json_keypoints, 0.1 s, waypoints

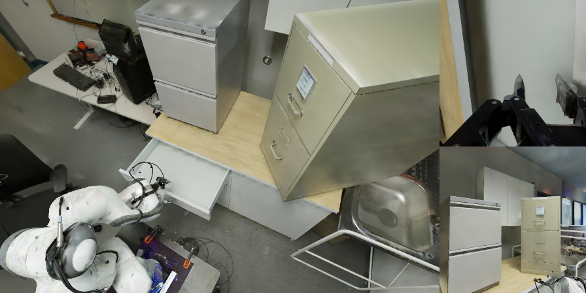R 397 153 19, 71 -4 -70, -70 1 -71, 36. Camera 102 -346 1116, 49 28 -82, 50 -87 0
{"arm": {"points": [311.1, 157.6, 102.9, 416.3, 152.8, 39.0, 377.3, 153.4, -0.9]}}

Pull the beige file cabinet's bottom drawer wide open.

{"arm": {"points": [350.8, 127.4, 137.7, 454.9, 112.9, 73.4, 415.8, 117.6, 33.4]}}
